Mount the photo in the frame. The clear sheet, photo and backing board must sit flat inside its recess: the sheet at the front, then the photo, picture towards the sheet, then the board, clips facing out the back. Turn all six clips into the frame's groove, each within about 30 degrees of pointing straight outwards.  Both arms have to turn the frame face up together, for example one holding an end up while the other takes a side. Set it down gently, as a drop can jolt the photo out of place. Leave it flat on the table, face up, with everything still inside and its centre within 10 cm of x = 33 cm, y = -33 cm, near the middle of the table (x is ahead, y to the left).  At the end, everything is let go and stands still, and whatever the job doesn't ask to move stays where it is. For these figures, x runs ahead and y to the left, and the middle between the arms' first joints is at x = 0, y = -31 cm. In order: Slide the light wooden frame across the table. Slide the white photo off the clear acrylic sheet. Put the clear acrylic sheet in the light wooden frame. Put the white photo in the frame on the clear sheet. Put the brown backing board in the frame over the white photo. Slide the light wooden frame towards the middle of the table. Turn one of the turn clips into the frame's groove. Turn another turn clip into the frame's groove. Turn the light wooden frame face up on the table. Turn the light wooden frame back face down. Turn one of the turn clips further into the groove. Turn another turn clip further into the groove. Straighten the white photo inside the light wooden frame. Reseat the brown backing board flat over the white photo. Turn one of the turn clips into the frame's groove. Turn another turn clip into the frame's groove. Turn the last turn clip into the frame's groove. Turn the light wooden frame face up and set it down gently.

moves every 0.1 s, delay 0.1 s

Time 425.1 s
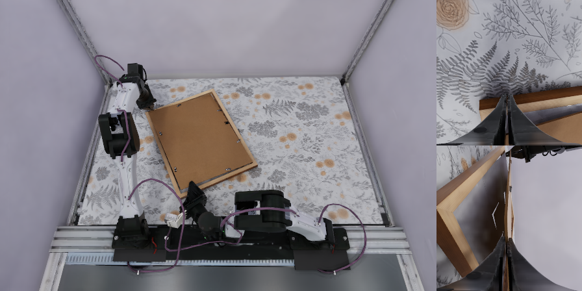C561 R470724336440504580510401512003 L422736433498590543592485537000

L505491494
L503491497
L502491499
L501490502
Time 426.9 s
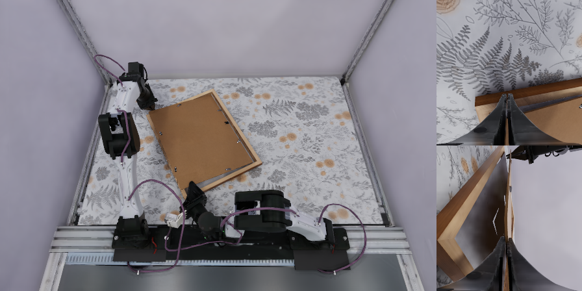C561 R470724336440504580510401512003 L424734431500591541591483537000

L499502500
L499502500
L499502499
L500502499
L500502499
L500502499
L499502499
L499502499
L500502499
R503500496 L500501499
R505500492
R507500489 L500500499
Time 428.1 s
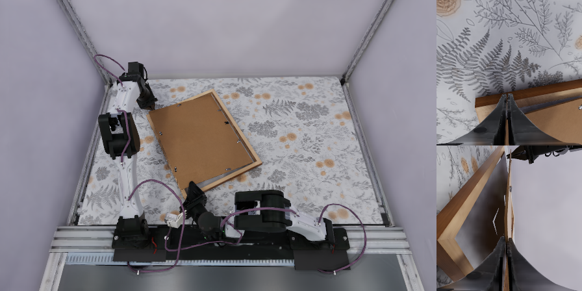C561 R470724336440505580509401513003 L424733431500591542591483537000

R508499487
R507496487
R506493487 L500500499
R506492487500501503498 L500499499
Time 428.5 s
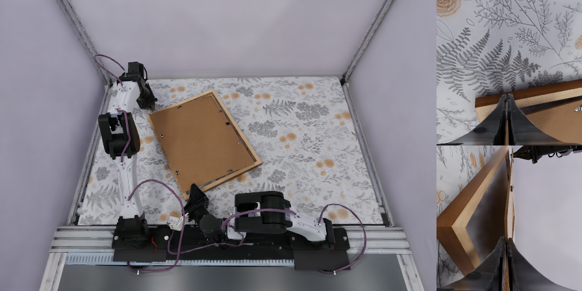C561 R472726334440507579506401513004 L424733431500591542591483537000

R507491487500501503498
R506491490500502503498
R505491492500502504498
R503492495500502504498
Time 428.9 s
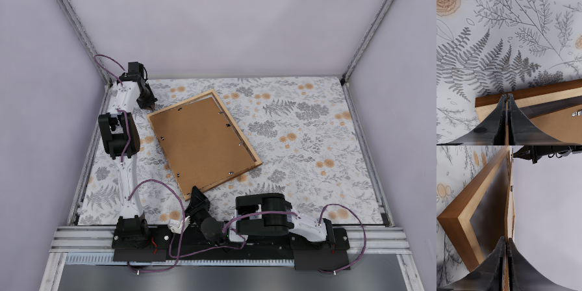C561 R473726331439507579505401513004 L424733431500591542591483537000

R503492496500502504498
R503492496500502504498
R503492496500502504498
R503492497500502504498
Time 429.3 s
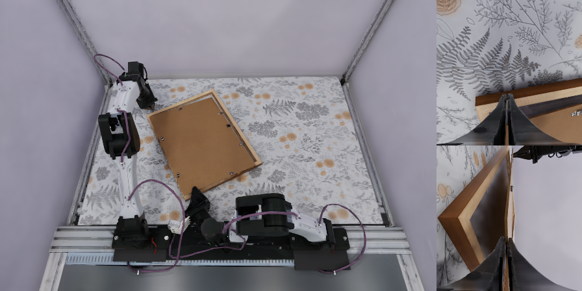C561 R473725331440507579506401513003 L424733431500591542591483537000

R503493498500501503498
R502495500
R502498501
hold
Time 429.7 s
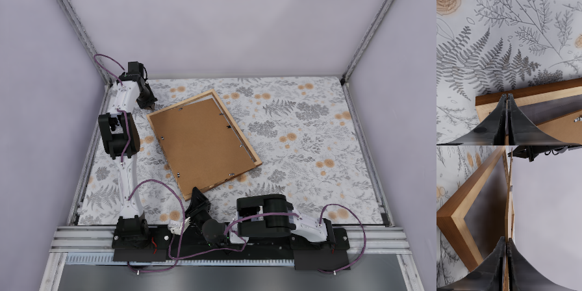C561 R473723330440505580510401513003 L424733431500591542591483537000

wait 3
R500501501502500499498
R500501501503500498498
R500501504503500499498
R499503507503499498498
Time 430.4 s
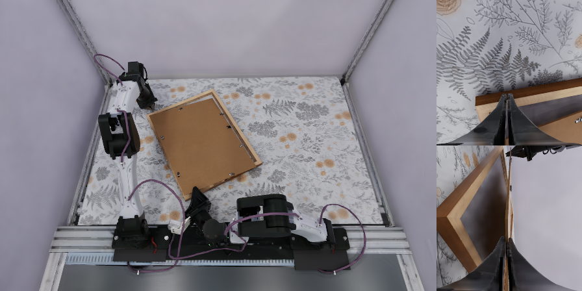C561 R474722330440503580511401512003 L424733431500591542591483537000

R499504510502499498498
R498506512502498498498
R498506511502498498498
R497506512502497497498
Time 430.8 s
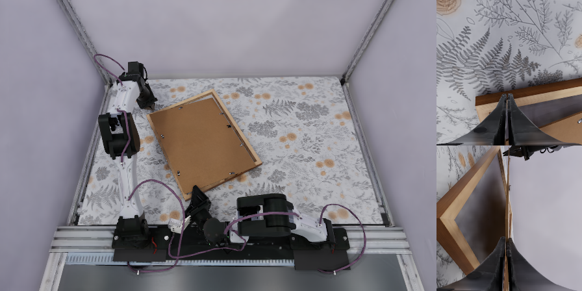C561 R474721332441502581513401512003 L424733431500591542591483537000

R497507511502497497498
R496508509503496497498
R497508507502497497498
R497508505502497496498
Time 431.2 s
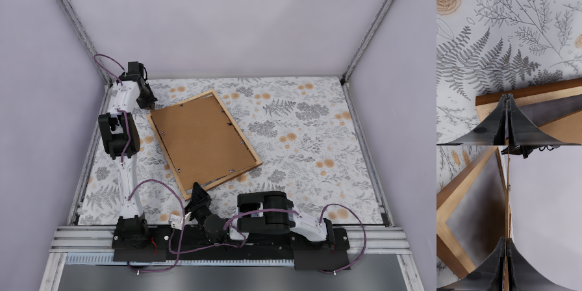C561 R474721334441501581514402512003 L424733431500591542591483537000

R497509503502497495498
R497509503502497495498
R497509503502497495498
R497508502502497496498
R497507501502497496498
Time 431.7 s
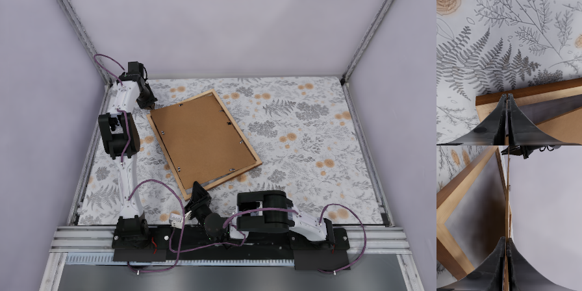C561 R474722335440502580512401511003 L424733431500591542591483537000

R497503499501498498498
R497500499
R497498498
R498498498
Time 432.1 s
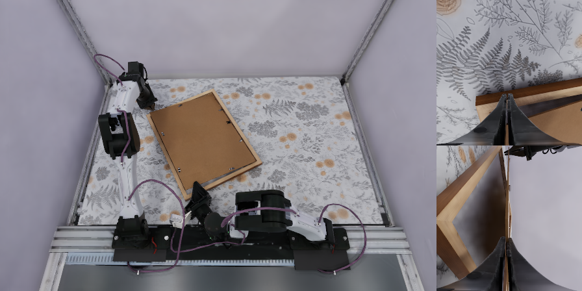C561 R474724336440503580509401510003 L424733431500591542591483537000

R498498499
R499498499
R499498499
R499498500
R499498500
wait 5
L498485499
L497470498
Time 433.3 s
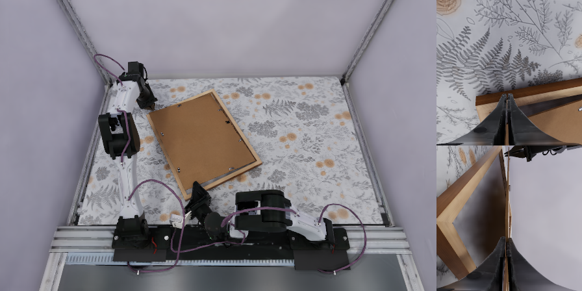C561 R474724335439503579509401510003 L424731431500591542591483537000

L495457497
L497468494
L495475481496501497514
L494483469493502493507
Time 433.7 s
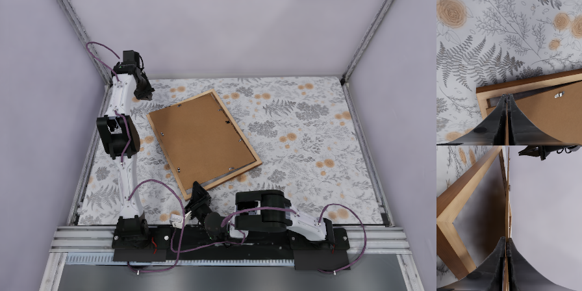C561 R474724335439503579509401510003 L424719434500588547591481536000

L493482467493502492506
R500498501 L493476463497503487500
R499497502500500502498 L496471461502504483500
R499496502 L500475453503506478512
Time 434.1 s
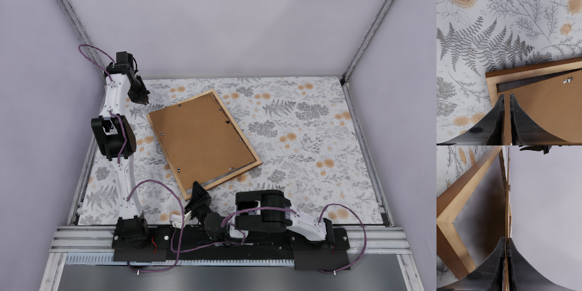C561 R474724335439503579509401510003 L420718424507592539590477538005

R499496503 L500475456507506475512
R499496503 L502479472509506480509
R499495502 L504482472509506479508
R498496501 L508484470509508477507
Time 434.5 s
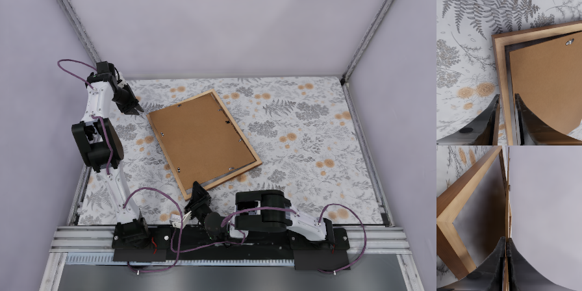C561 R474724335439503579509401510003 L417713410526587541583458536020

R498495501 L509487472507507480506
R498496501 L510486467508507477508
R498496501 L511485465509507475507
R498496501 L514488470508507479505
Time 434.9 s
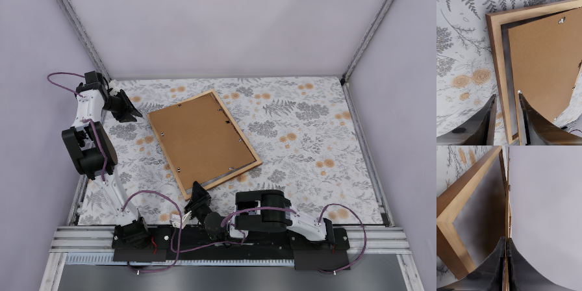C561 R473724336439502579509401510003 L418713401541581542576444533029

R499495500499500504498 L517489467508507477507
R500495500499500505498 L522491467509507476507
R500496500499500504498 L522493470508507479505
R501495501499501505498 L523494469508506477506
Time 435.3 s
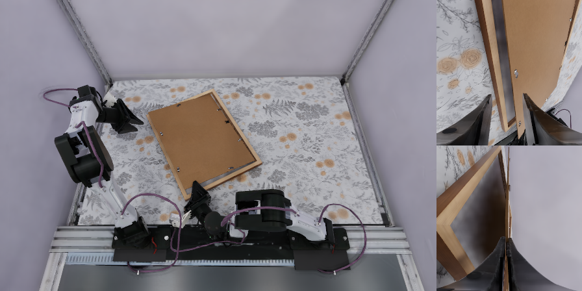C561 R473723336439502579510401511003 L421714391557571541565431530036

R501495500498501505498 L525495470510506476506
R501495500498500505498 L524495472509506478505
R501495500498501506498 L525496468508506476507
R501494501497501506498 L525495470509505476506
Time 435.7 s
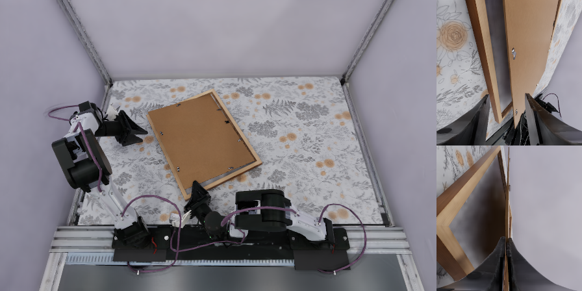C561 R473723336439501579512401511003 L427717382570558541552419525045

R501494500497501506498 L524495471509504478505
R502494501497501507498 L525496474508504478505
R502495500497501507498 L523494482509503481505
R502496501497501506498 L522494484509503482500
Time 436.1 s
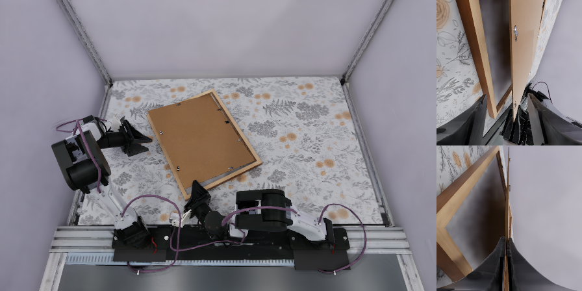C561 R473722336439501579513401511003 L432720376579547540541412523051

R502496500497501507498 L521495485508502483500
R502496501497501507498 L517493489507502486500
R502497500497501506498 L516493494506501488500
R502498501497501505498 L514494498505501490500
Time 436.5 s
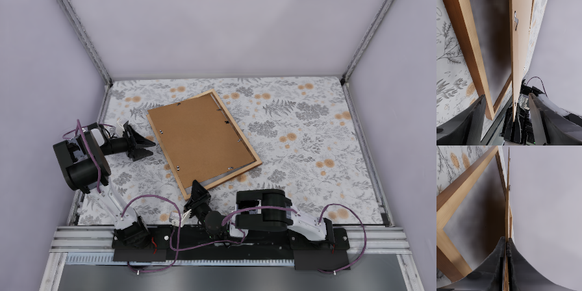C561 R473721336439500579516402512003 L435721373582539541534408518051

R502499500498501504498 L515495498504501490500
R502502500 L517496498502501490500
R502504500 L517496498501500490500
R502504500 L516497497500500490500
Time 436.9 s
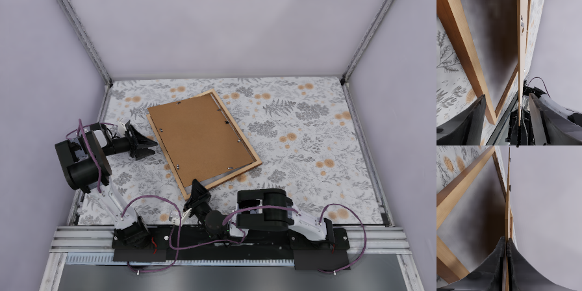C561 R473720336439498580519403513003 L437722375583537542534407515051

R502504500 L514496497500500490500
R502504500 L511493496500500491500
R502504500 L509492495500501491500
R501504500 L509492493499501491500
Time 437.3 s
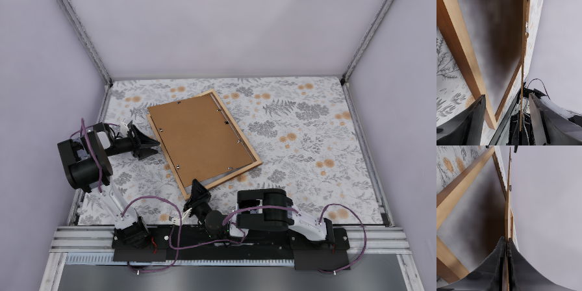C561 R473720336440498580520403513003 L438723376583536543533407514051

R501504500 L509492492499501491500
R501504500 L509492492499501491500
R501504500 L508493492499501492500
R501504500 L506494495499501494500
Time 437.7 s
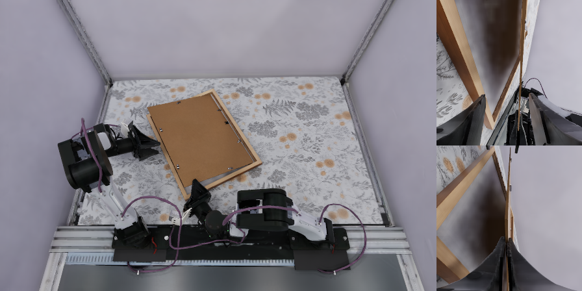C561 R473720336440498580520403513003 L440722374585532542528405515051

R501504500 L503495498500501496500
R501504500 L501497499
R501504500
R501504500
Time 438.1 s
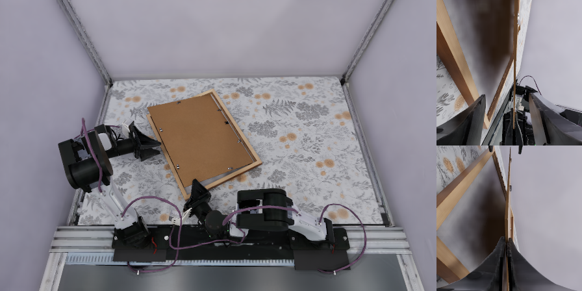C561 R473720336440498580520403513003 L441721374586529542525404514051

R501504500
R501503500
R501502500
hold
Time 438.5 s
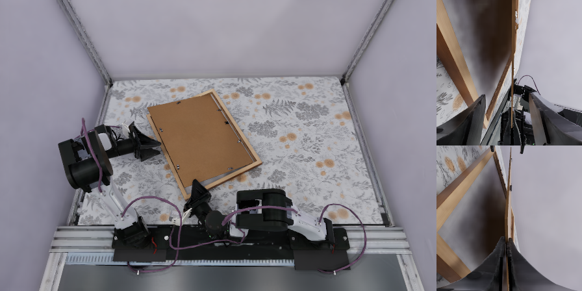C561 R473721336439498580520403513003 L441721374586529542524404515051

hold
L499501501
L499501502
L499501502
